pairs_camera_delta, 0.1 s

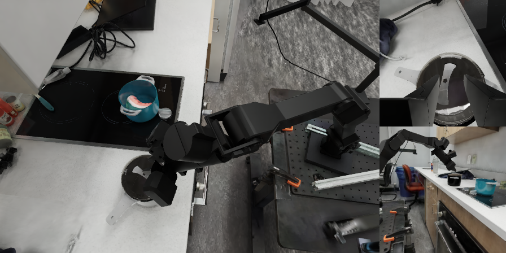R -89 89 525, -77 27 57, 28 -67 69, 29. Camera 623, 0 -51 -86

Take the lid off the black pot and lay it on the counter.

position x=-7 y=+4 z=+4 rotation rx=-2.1 ry=+1.5 rz=+4.4 grip=-1
